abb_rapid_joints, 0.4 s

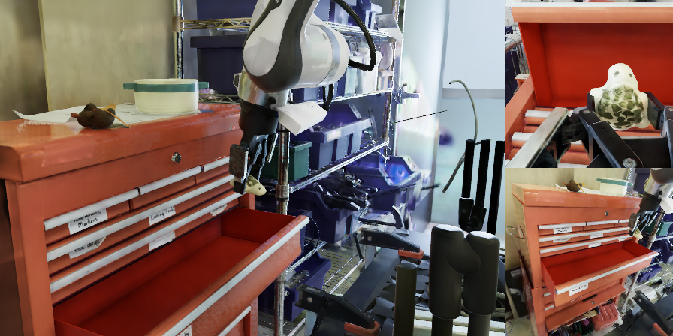R joints 7 22 -12 -132 9 168 -19, 586 -69 191, 25 -6 -97, -10 99 -9, 50. Camera 109 651 418, 53 -82 -22, -84 -54 0
MoveAbsJ [7.3,22.5,-12.3,-131.8,8.8,168.0,-18.6], vmax, fine, tool0;
g_MoveTo 50.2;

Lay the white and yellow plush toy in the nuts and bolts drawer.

MoveAbsJ [5.7,33.5,-8.4,-127.8,14.1,176.7,-20.8], vmax, fine, tool0;
g_MoveTo 9.7;
